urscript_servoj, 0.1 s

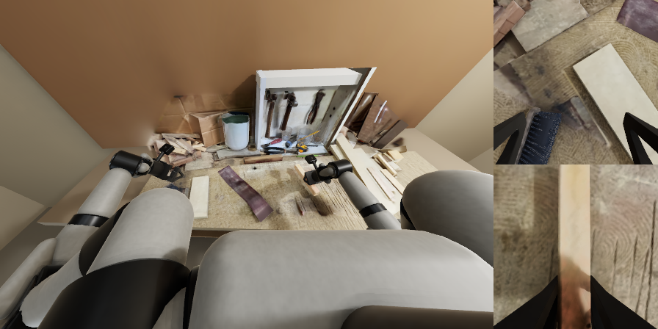R joints 2 34 -4 -112 24 66 -7, 523 -260 51, 47 11 -88, 25 -97 2, 26. L joints 15 58 28 -121 21 59 -48, 487 409 156, 49 -22 -84, -42 -91 -1, 89. Torso joints 680. Base. Camera 63 63 646, 70 0 -72, 0 -100 -1
servoj([0.0396, 0.5916, -0.0693, -1.9543, 0.4163, 1.1546, -0.1156]) # right
rq_move(182) # right
servoj([0.2650, 1.0140, 0.4850, -2.1139, 0.3649, 1.0347, -0.8324]) # left
rq_move(2) # left
set_torso([0.680])
set_base([0.000, 0.000, 0.0000])

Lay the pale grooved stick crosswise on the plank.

servoj([0.0625, 0.4405, -0.0693, -1.9668, 0.4134, 1.2208, 0.0401]) # right
rq_move(212) # right
rq_move(3) # left
set_base([0.000, 0.000, 0.0006])
